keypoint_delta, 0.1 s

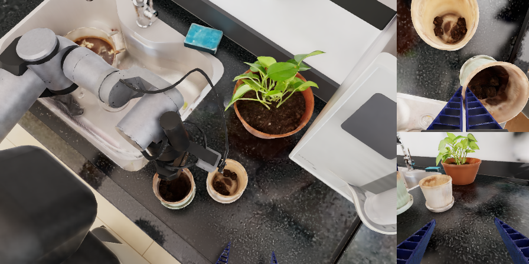R 124 885 12, 21 19 96, 98 -1 -22, 102. L -41 860 206, 19 97 -14, -38 -6 -92, 6. Camera 971, 0 94 33, 100 0 0

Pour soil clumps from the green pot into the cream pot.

R500500500495500501504500499 L497526502496501505492500494
